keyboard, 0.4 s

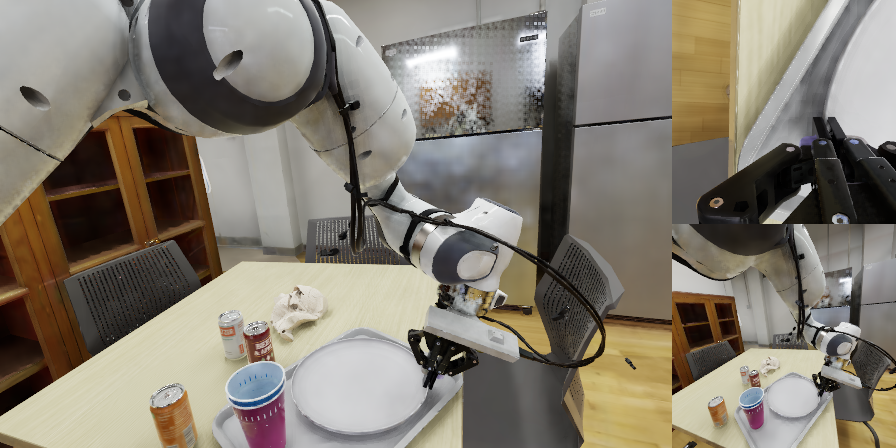R 122 457 549, -35 94 6, -91 -35 21, 4. Camera 490, -3 25 97, 99 11 0

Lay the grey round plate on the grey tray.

> x4
